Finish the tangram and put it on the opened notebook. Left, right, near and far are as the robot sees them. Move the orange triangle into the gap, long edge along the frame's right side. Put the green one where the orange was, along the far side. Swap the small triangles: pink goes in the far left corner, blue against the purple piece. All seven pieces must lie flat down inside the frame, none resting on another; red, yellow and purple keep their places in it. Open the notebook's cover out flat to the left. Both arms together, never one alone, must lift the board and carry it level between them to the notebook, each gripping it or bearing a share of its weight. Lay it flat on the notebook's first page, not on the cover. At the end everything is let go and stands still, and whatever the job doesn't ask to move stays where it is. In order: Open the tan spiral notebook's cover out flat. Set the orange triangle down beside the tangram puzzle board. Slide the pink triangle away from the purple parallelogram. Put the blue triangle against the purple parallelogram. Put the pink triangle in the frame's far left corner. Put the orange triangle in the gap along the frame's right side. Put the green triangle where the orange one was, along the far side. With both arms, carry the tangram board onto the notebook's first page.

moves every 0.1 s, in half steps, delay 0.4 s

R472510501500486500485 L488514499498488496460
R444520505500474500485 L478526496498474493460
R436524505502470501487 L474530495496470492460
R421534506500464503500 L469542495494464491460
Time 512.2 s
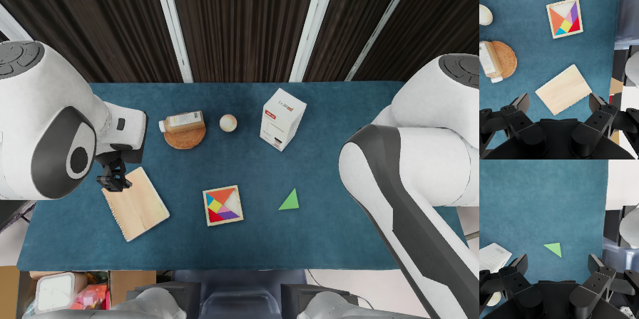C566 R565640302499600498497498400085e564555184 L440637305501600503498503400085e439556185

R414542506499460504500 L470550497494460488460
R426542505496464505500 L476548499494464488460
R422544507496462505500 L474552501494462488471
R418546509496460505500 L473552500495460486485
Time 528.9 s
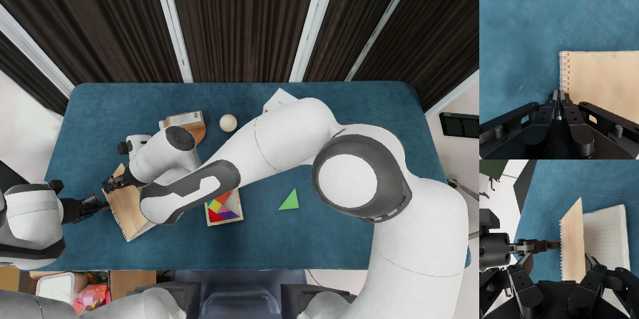C566 R411687307433573487564566540071e547590289 L391711300538587532572450548002e420556253

L517550500488506503498
L517550500488506503498
L517550500488506503498
L517550500488506503498
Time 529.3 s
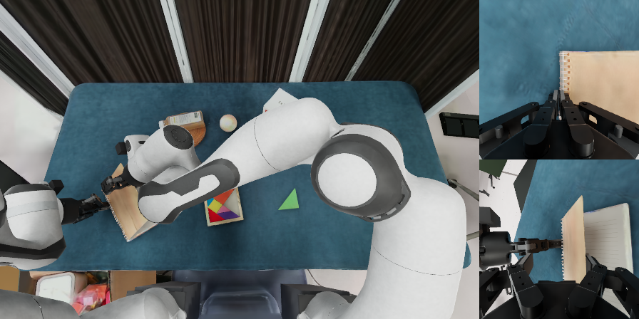C566 R410687307433573486563566540071e547591289 L391711300538587532572450548002e420556253

L517550500488506503498
L517550500488506503498
R494494501495494496492 L501526496488506503498
R488488503492488494492 L486500492488506503498
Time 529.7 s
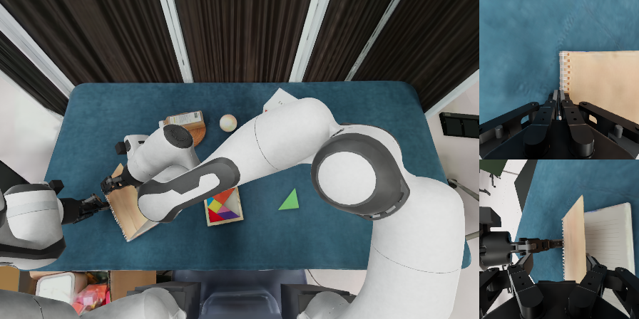C566 R410687307433572485563567539071e547592290 L391711300538587532572450548002e420556253

R482484507491486496492 L477488491488506503498
R477482511491486496500 L473462475490502500498
R473486510490486497500 L475438464498500496498
R474490508490486497500 L483428460500500493498
R462486504488486496490 L492422447504498491498
R450482500488486493490 L501422436503498490498
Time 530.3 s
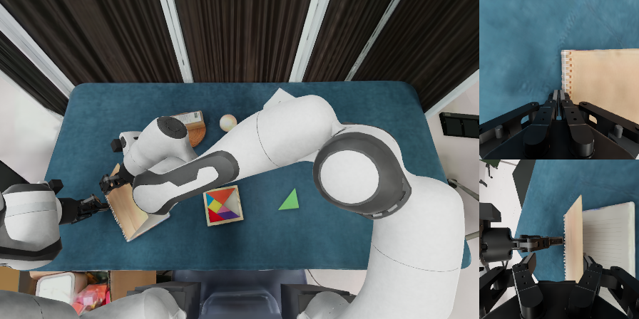C566 R409685307436574478563566541062e547592290 L390710299538588529574452548002e420556252

R438476499484484491491 L504422428503498490498
R444482498490488493500 L505442444502498491498
R439486495495494496487 L515444446502498494498
R438492489498498499487 L526446442499500494498
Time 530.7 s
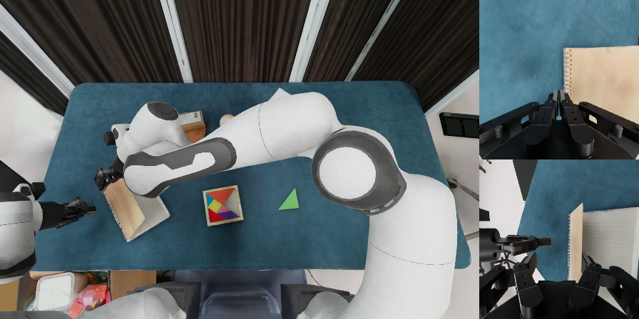C566 R407682308441574469561567542056e546595291 L386701293541586530572449546002e421552243

R444498485498500499489 L530446440498500493498
R437500478 L523458455
R429502475 L513472472
R429508472501504496500 L506488485
